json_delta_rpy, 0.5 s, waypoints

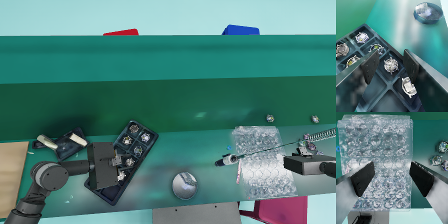R 427 -317 105, 33 0 -94, -1 -100 0, 59. L 453 355 70, 12 -66 -74, -98 -17 0, 40. Camera 373 240 821, 36 -8 -93, -7 -100 6

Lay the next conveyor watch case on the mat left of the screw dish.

{"right": {"position": {"x": 109.5, "y": 75.2, "z": -18.0}, "rotation": {"roll": 0.0, "pitch": -16.4, "yaw": 0.3}, "grip": 0.68}, "left": {"position": {"x": 1.1, "y": 0.0, "z": 1.6}, "rotation": {"roll": 0.0, "pitch": -0.2, "yaw": 0.0}, "grip": 0.46}}
